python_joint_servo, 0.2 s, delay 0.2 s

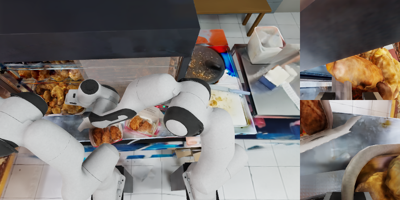R joints 31 30 30 -107 -24 155 -59, 355 359 221, 16 36 -92, -1 93 37, 10. L joints 49 33 18 -99 -54 76 121, 369 660 223, 43 -81 -41, -11 -50 86, 26. Camera -82 33 1100, 46 -2 -89, -4 -100 1
right.servo_j([0.540, 0.519, 0.526, -1.874, -0.417, 2.709, -1.028])
right.gripper.move(0.010)
left.servo_j([0.863, 0.578, 0.320, -1.724, -0.947, 1.329, 2.106])
left.gripper.move(0.026)

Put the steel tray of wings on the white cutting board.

right.servo_j([0.539, 0.517, 0.526, -1.875, -0.417, 2.709, -1.029])
right.gripper.move(0.000)
left.servo_j([0.847, 0.559, 0.325, -1.759, -0.965, 1.364, 2.078])
left.gripper.move(0.028)
